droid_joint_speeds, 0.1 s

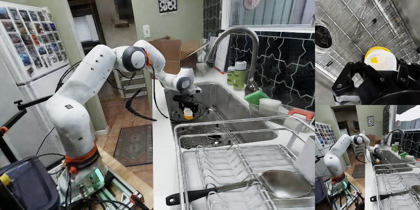R joints -4 51 -2 -84 2 136 -9, 709 -60 79, 0 0 -100, -5 100 0, 76. Camera -129 -634 676, 62 65 -44, 67 -73 -13

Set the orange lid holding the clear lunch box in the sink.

[0.00, 0.01, 0.00, 0.02, 0.01, -0.01, -0.01, 0.55]
